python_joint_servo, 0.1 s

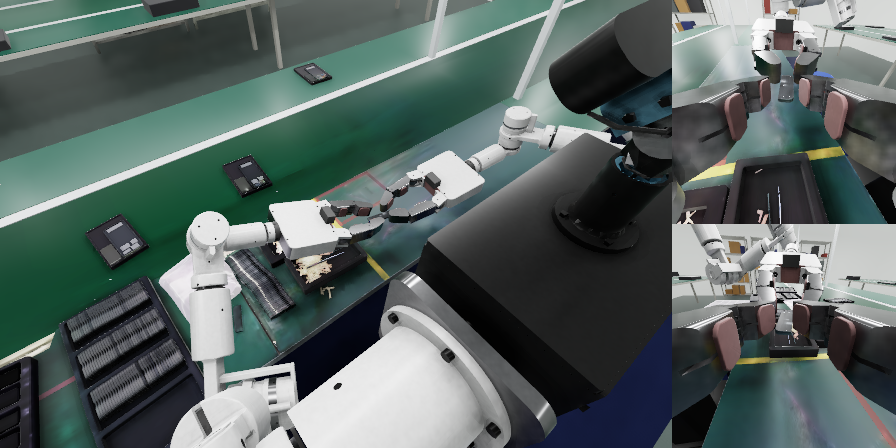R joints 114 -41 52 88 139 -60 84, 401 -159 142, 13 98 -13, 99 -14 0, 23. L joints -108 -97 116 -97 -69 83 58, 411 -124 136, -16 -94 -30, -99 17 -1, 50. Camera -24 318 832, 52 -38 -76, -59 -81 -1
right.servo_j([1.996, -0.711, 0.903, 1.538, 2.431, -1.040, 1.466])
right.gripper.move(0.023)
left.servo_j([-1.893, -1.696, 2.018, -1.690, -1.200, 1.451, 1.009])
left.gripper.move(0.050)

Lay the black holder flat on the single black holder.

right.servo_j([1.997, -0.713, 0.905, 1.529, 2.433, -1.045, 1.464])
left.servo_j([-1.894, -1.695, 2.057, -1.691, -1.189, 1.421, 0.987])
left.gripper.move(0.035)
